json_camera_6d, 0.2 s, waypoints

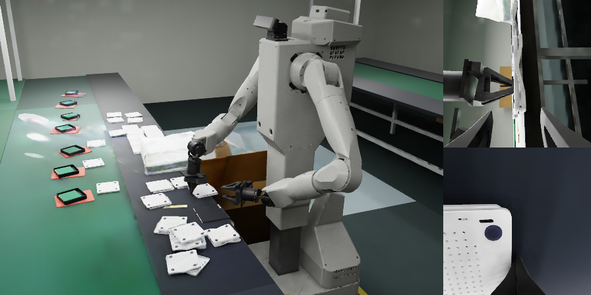R -138 199 1971, -12 95 28, -88 3 -47, 0. L 14 200 1969, -94 -7 34, 5 94 34, 44. Camera 876, 0 -94 -34
{"right": {"position": [-0.138, 0.199, 1.971], "rotation": [0.454, 0.301, -0.839, -0.883, 0.026, -0.469], "gripper": 0.000}, "left": {"position": [0.014, 0.200, 1.969], "rotation": [0.347, -0.332, 0.877, 0.049, 0.940, 0.337], "gripper": 0.044}}

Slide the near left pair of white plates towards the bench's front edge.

{"right": {"position": [-0.132, 0.200, 1.973], "rotation": [0.453, 0.300, -0.840, -0.884, 0.030, -0.466], "gripper": 0.000}, "left": {"position": [0.014, 0.200, 1.969], "rotation": [0.348, -0.332, 0.877, 0.048, 0.940, 0.336], "gripper": 0.045}}
